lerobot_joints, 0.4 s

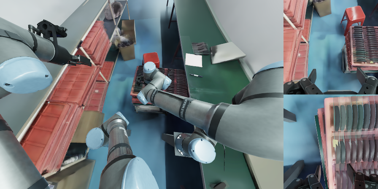R joints -39 -105 -115 -50 90 -34, 429 7 311, 1 -1 -100, 100 -9 1, 59. L joints -45 -54 -109 -85 71 42, 376 372 679, 47 1 -88, 0 -100 -2, 88. Camera 76 4 1009, 39 8 -92, 9 -99 -5
{"right_j1.pos": -39.2, "right_j2.pos": -105.3, "right_j3.pos": -114.7, "right_j4.pos": -50.1, "right_j5.pos": 89.5, "right_j6.pos": -34.2, "right_grip.pos": 68, "left_j1.pos": -44.6, "left_j2.pos": -54.2, "left_j3.pos": -109.4, "left_j4.pos": -85.2, "left_j5.pos": 71.1, "left_j6.pos": 41.6, "left_grip.pos": 100}

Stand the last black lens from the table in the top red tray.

{"right_j1.pos": -39.3, "right_j2.pos": -104.8, "right_j3.pos": -114.4, "right_j4.pos": -50.8, "right_j5.pos": 89.8, "right_j6.pos": -34.3, "right_grip.pos": 68, "left_j1.pos": -44.6, "left_j2.pos": -54.2, "left_j3.pos": -109.4, "left_j4.pos": -85.2, "left_j5.pos": 71.1, "left_j6.pos": 41.6, "left_grip.pos": 100}
